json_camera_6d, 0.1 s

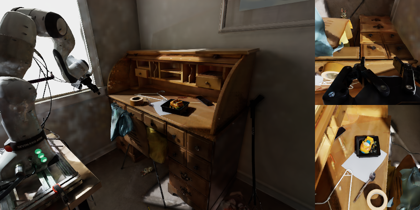R -511 -104 1293, 34 65 68, -74 -27 62, 64. Camera 847, -6 -92 -38
{"arm": {"position": [-0.511, -0.104, 1.293], "rotation": [-0.584, 0.714, -0.386, -0.738, -0.267, 0.620], "gripper": 0.064}}

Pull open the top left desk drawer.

{"arm": {"position": [-0.493, -0.067, 1.386], "rotation": [-0.568, 0.775, -0.277, -0.706, -0.285, 0.649], "gripper": 0.064}}
